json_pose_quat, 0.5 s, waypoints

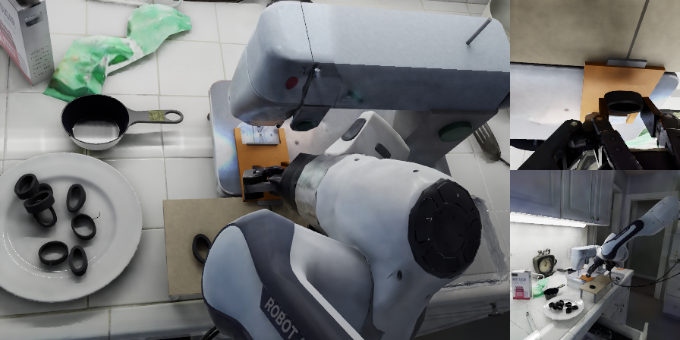R 735 -16 109, 54 6 -84, -12 99 0, 38. Camera 457 198 709, 41 -27 -87, -12 -96 25
{"arm": {"position": [0.735, -0.016, 0.109], "rotation": [0.280, -0.060, 0.958, 0.016], "gripper": 0.038}}

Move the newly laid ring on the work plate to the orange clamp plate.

{"arm": {"position": [0.740, -0.012, 0.103], "rotation": [0.275, -0.070, 0.959, 0.022], "gripper": 0.000}}
